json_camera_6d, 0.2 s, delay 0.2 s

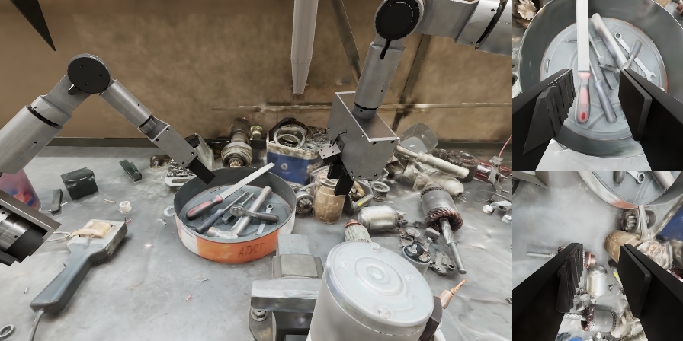R 171 22 504, 0 71 71, -11 -70 70, 34. L -130 7 598, 52 60 62, 57 30 -77, 42. Base. Camera 441, 1 -87 -49
{"right": {"position": [0.171, 0.022, 0.504], "rotation": [-0.994, 0.075, -0.078, -0.108, -0.705, 0.701], "gripper": 0.034}, "left": {"position": [-0.130, 0.007, 0.598], "rotation": [0.641, -0.745, 0.184, 0.569, 0.300, -0.766], "gripper": 0.042}, "base": [0.000, 0.000, 0.000]}

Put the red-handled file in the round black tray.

{"right": {"position": [0.171, 0.022, 0.504], "rotation": [-0.994, 0.076, -0.077, -0.108, -0.704, 0.702], "gripper": 0.032}, "left": {"position": [-0.147, 0.028, 0.500], "rotation": [0.639, -0.746, 0.186, 0.571, 0.298, -0.765], "gripper": 0.040}, "base": [0.000, 0.000, 0.000]}
